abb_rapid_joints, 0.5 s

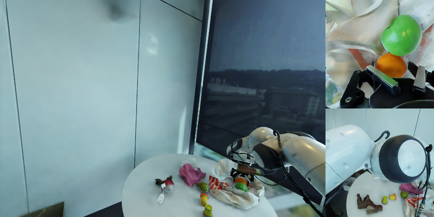R joints -8 64 -28 -72 33 129 -7, 649 -346 37, -1 0 -100, 60 80 0, 88. Camera -5 544 702, 94 -32 -15, -31 -95 8
MoveAbsJ [-8.1,64.1,-28.2,-72.5,32.7,128.5,-6.6], vmax, fine, tool0;
g_MoveTo 88.4;

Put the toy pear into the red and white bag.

MoveAbsJ [-6.8,59.0,-29.7,-75.5,31.7,126.3,-6.9], vmax, fine, tool0;
g_MoveTo 88.8;
